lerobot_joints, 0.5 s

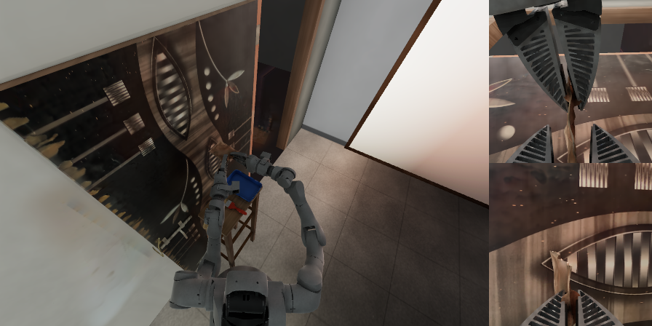R joints -1 -26 -25 -103 154 -13 -54, 652 100 82, 53 83 -17, -10 -15 -98, 10. L joints 38 -5 17 -145 106 5 -69, 615 136 85, 100 -3 -1, -1 1 -100, 42. Camera -61 13 906, 62 2 -78, 4 -100 1
{"right_j1.pos": -1.1, "right_j2.pos": -25.9, "right_j3.pos": -25.1, "right_j4.pos": -103.0, "right_j5.pos": 154.4, "right_j6.pos": -12.8, "right_j7.pos": -54.1, "right_grip.pos": 8, "left_j1.pos": 37.5, "left_j2.pos": -4.9, "left_j3.pos": 17.2, "left_j4.pos": -145.0, "left_j5.pos": 105.5, "left_j6.pos": 4.8, "left_j7.pos": -69.3, "left_grip.pos": 35}

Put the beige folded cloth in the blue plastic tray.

{"right_j1.pos": -1.1, "right_j2.pos": -25.9, "right_j3.pos": -25.1, "right_j4.pos": -103.0, "right_j5.pos": 154.4, "right_j6.pos": -12.8, "right_j7.pos": -54.1, "right_grip.pos": 3, "left_j1.pos": 37.3, "left_j2.pos": -5.1, "left_j3.pos": 17.1, "left_j4.pos": -144.4, "left_j5.pos": 105.1, "left_j6.pos": 4.8, "left_j7.pos": -68.4, "left_grip.pos": 21}
